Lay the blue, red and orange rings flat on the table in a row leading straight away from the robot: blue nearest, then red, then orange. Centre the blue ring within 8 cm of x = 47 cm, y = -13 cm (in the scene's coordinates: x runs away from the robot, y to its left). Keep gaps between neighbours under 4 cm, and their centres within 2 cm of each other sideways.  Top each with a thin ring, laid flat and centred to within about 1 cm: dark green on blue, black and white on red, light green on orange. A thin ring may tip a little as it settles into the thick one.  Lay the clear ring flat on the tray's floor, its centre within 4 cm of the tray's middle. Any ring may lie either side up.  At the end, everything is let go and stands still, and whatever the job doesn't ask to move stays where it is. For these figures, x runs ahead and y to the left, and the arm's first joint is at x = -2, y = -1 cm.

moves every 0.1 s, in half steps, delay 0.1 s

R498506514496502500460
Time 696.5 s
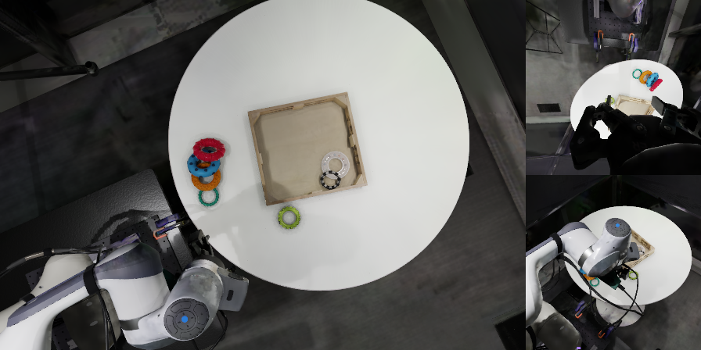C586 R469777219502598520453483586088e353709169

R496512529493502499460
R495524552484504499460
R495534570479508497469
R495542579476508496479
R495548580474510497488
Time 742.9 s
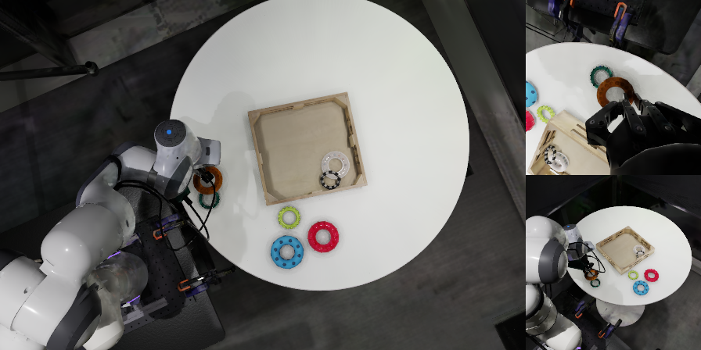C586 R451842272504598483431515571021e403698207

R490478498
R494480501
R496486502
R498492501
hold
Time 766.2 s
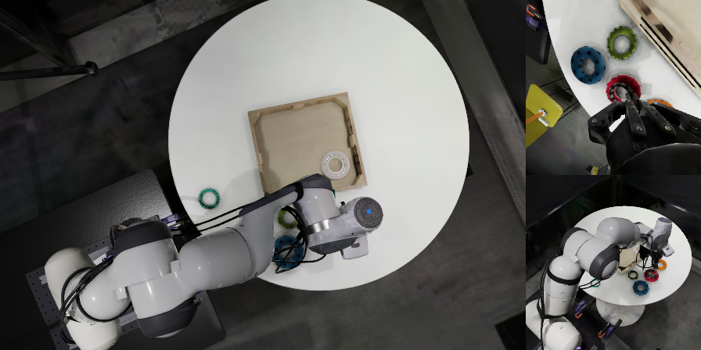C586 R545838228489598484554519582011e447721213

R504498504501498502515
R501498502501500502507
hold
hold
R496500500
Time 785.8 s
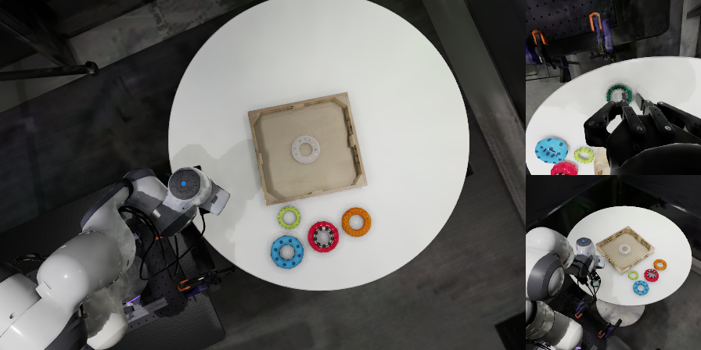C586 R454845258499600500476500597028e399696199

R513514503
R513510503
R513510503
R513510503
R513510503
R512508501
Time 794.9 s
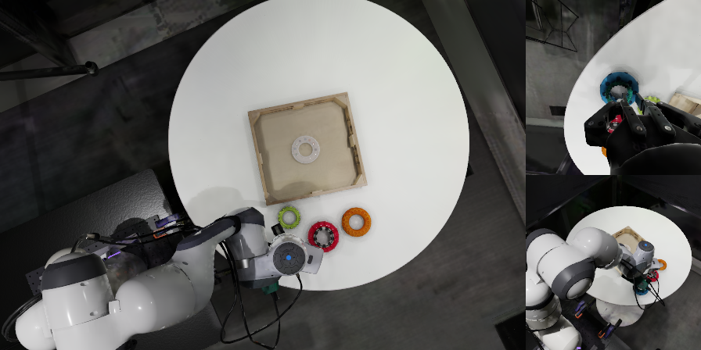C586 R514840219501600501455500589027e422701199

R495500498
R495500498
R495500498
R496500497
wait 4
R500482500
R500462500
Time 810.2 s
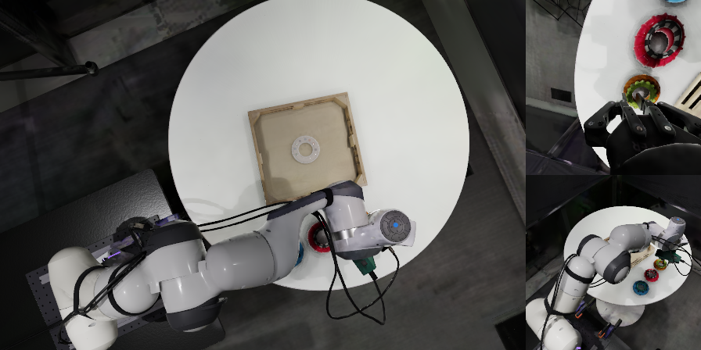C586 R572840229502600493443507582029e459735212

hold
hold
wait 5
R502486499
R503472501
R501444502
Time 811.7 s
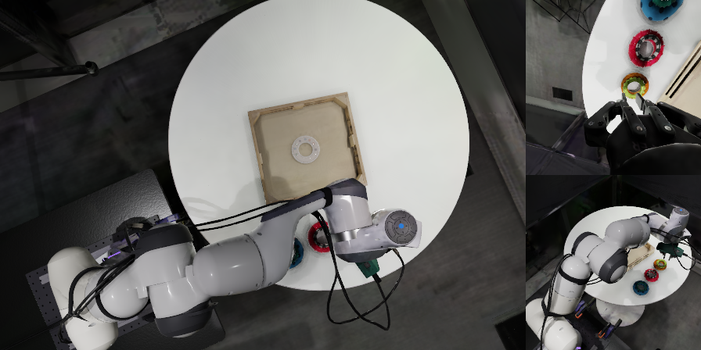C586 R571824230502600494443506582030e454728211

R504436496496500502540
R506470495496500502540
R508496494496500500539
R509506496496500500530
R509506496496500500522
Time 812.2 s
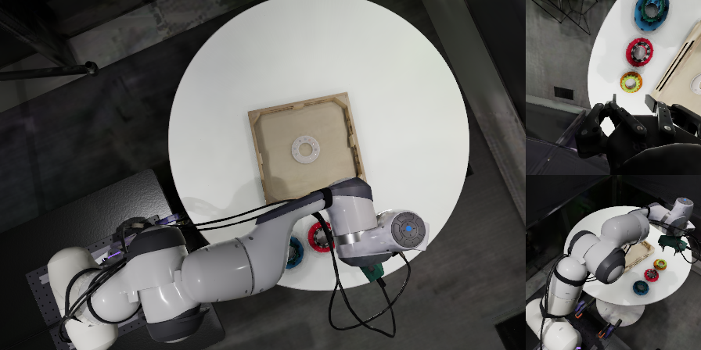C586 R570812230502600495444505582071e452725210

R509506496496500500513
R509506496
R509504496
R510502497
R509500500
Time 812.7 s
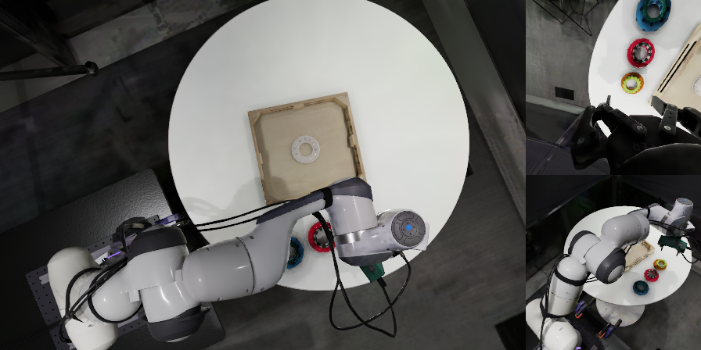C586 R570813230502600493443506582088e452725210

R505498502
hold
hold
hold
hold
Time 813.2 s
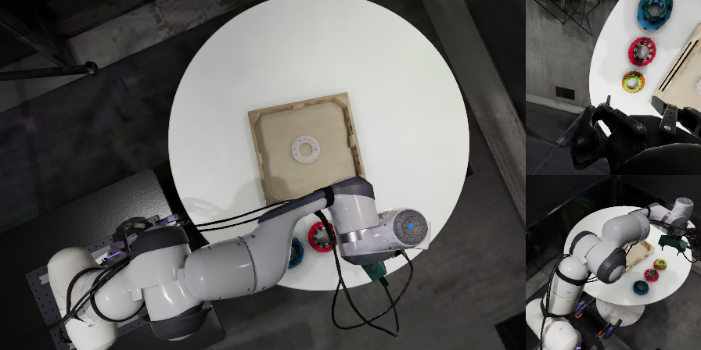C586 R571813230502600493443507582088e453726210

hold
hold
hold
hold
hold
hold
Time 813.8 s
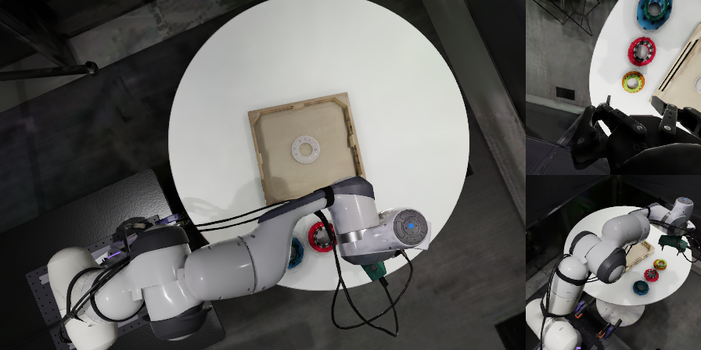C586 R571813230502600493444507582088e453726210

hold
hold
hold
hold
hold
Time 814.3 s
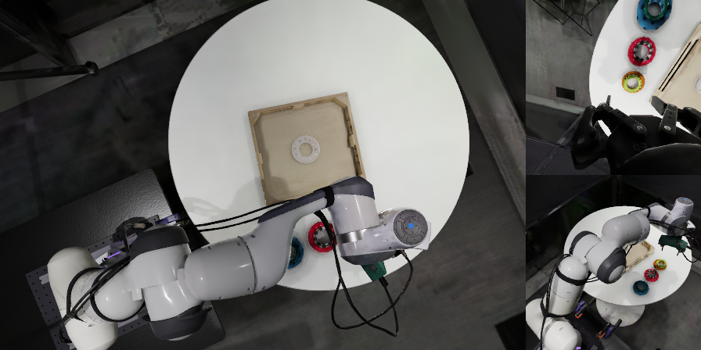C586 R571813230502600493444507582088e453726210

done
